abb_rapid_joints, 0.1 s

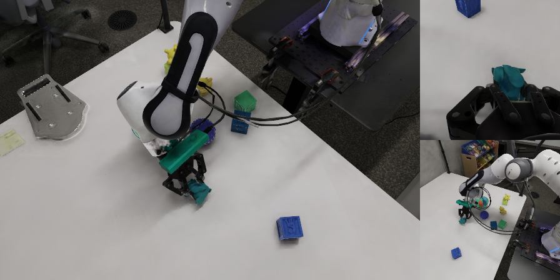R joints -23 72 20 -75 30 129 49, 680 43 41, 0 69 -72, 100 6 6, 40. Camera 805 234 826, -30 -33 -90, -73 69 -1
MoveAbsJ [-23.2,71.9,19.6,-74.5,30.2,128.5,48.8], vmax, fine, tool0;
g_MoveTo 40.4;

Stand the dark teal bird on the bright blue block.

MoveAbsJ [-24.6,64.4,20.5,-81.8,30.9,128.5,49.6], vmax, fine, tool0;
g_MoveTo 0.3;
